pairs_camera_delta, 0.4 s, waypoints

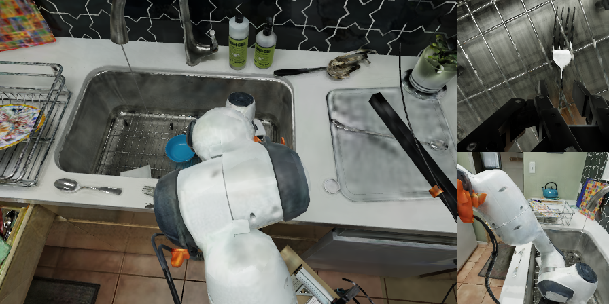R 23 45 1069, -3 54 84, -87 -42 24, 32. Camera 1012, 0 -48 -88

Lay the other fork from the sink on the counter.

position x=+0 y=+5 z=+19 rotation rx=+0.7 ry=+0.0 rz=-0.1 grip=-7
